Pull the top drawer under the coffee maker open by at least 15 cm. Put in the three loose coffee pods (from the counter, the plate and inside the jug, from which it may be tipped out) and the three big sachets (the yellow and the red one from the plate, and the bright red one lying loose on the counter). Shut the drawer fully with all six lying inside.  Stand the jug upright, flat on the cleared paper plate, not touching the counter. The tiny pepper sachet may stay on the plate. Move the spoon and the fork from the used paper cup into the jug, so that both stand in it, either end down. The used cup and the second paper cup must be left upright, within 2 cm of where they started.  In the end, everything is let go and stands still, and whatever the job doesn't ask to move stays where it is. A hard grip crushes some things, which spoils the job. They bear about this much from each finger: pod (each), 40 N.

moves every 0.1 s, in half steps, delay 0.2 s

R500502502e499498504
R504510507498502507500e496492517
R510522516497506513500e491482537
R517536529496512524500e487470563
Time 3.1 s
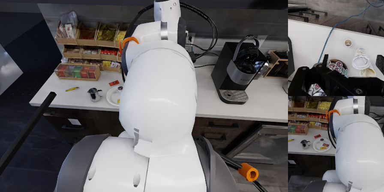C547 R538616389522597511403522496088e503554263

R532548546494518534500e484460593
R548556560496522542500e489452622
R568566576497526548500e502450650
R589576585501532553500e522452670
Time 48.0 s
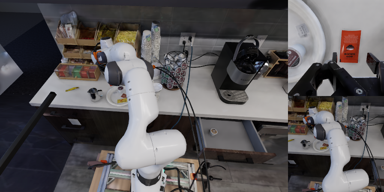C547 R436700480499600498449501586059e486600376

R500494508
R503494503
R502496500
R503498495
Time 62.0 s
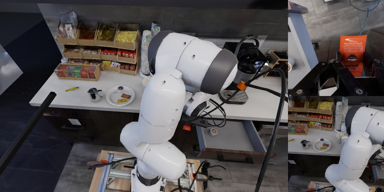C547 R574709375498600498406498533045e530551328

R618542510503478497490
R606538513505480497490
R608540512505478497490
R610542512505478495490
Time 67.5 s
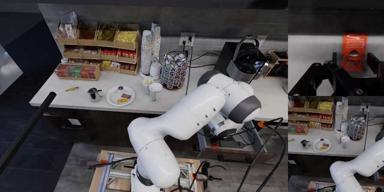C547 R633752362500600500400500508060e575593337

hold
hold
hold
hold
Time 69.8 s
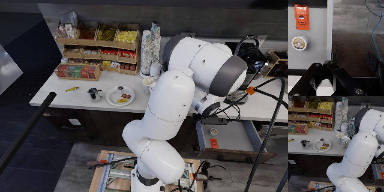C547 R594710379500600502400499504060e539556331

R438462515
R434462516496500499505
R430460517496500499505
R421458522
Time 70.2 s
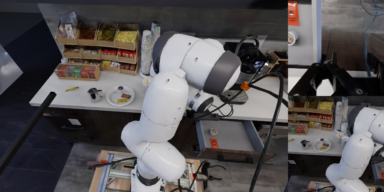C547 R584705382500600501400500503060e532552328

R434464518
R431462521
R429462522
R421460524496500499500
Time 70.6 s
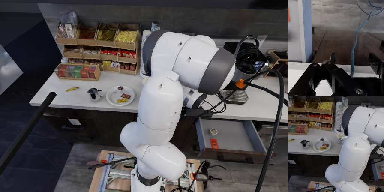C547 R573701385499600501400499502065e526549325

R435466520
R433464521
R430464524
R420462526
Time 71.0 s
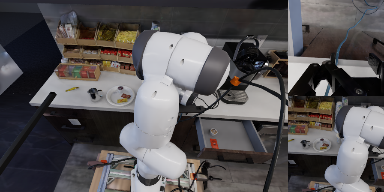C547 R562698389499600501400499501065e521547321

R435468522
R434466525498500499500
R430466526
R421466532
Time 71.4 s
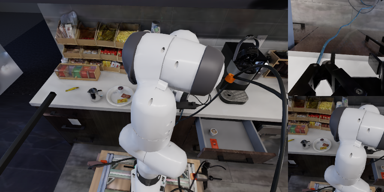C547 R551694392499600501400499500065e516546318

R433470527
R429470530
R426470533496502499500
R417470537
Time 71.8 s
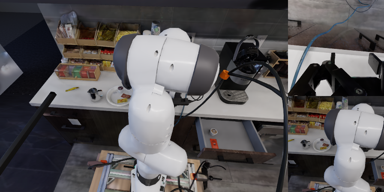C547 R541691396500600501400500499065e512545316

R431472536
R430472542
R427472547
R418470553
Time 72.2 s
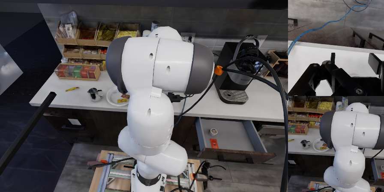C547 R530688399500600501400500498065e509545314

R430474548
R426476551497502503505
R425478554497502503505
R416480560
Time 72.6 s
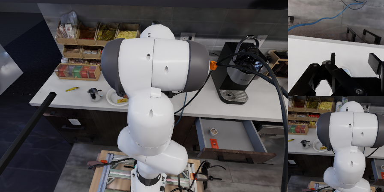C547 R520686404501600501400501497066e508545314

R429486553
R425490556494504501500
R422492561494504501500
R416492568494502501500
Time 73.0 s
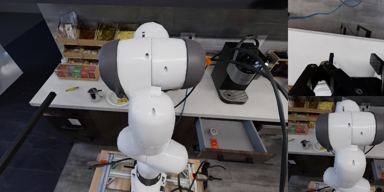C547 R510683410500600502400501496070e506545315

R431496561
R431498562
R432500566496502499500
R423500573495502497500
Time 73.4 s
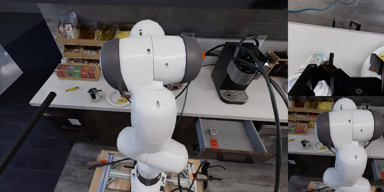C547 R499682416499600502400499496070e506546319

R435500563493502498500
R432502566494502500500
R433504570494502500500
R427504578495502497500
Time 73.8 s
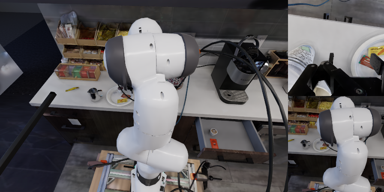C547 R489681422499600502400499495070e507548325

R438506567495504497500
R435508570495504497500
R436512574495504497500
R430512581495502497500
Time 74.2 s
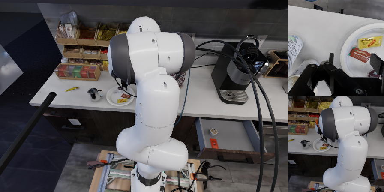C547 R480681429499600502400499494070e507550333

R441512570495502497500
R440516575495502497500
R441518578495504495500
R434520584495504495500
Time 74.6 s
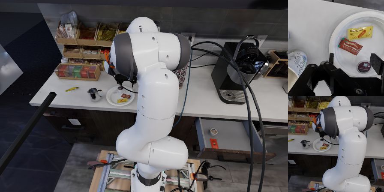C547 R470681437498600502400498493070e507554340

R447520575495504495500
R456530571497504495505
R467536566497504495505
R474540562496504493500
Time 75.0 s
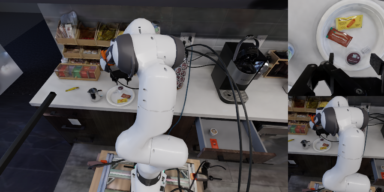C547 R461682444497600501400497492071e506559348

R477538555496506493500
R481534550498506492500
R488528544498506492500
R497528536498504492500
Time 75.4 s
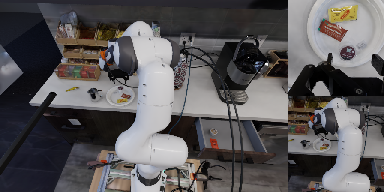C547 R455686450496600501400496492075e505564355

R503528530498504490500
R508530525498506490500
R508532523498506490500
R507532521498506492500
